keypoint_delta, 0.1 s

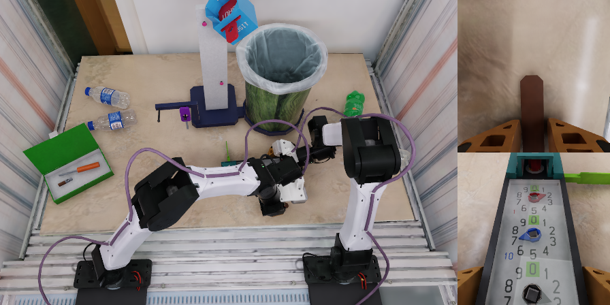R 130 944 479, -85 52 -9, -11 0 99, 68. L 134 953 356, 29 96 3, 15 -2 -99, 15. Camera 967, 0 87 49, 100 1 0

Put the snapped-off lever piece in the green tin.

R500502499498502541506502459 L491473497499501507500500497
